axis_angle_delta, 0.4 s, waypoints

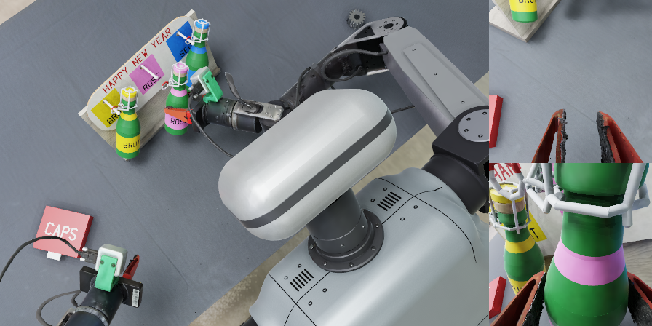R 453 -1 137, 81 50 -30, 30 -80 -51, 52. L 253 267 192, 40 -58 -71, -82 -57 0, 22. Camera 90 121 1064, 18 -15 -97, -64 -76 0

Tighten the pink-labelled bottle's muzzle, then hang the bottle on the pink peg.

right position: 1.9 0.1 -0.3; rotation: -0.10 -0.98 -0.19 0.6; gripper: 1.0
left position: 0.0 0.0 0.0; rotation: 0.46 -0.58 -0.68 0.2; gripper: 2.2
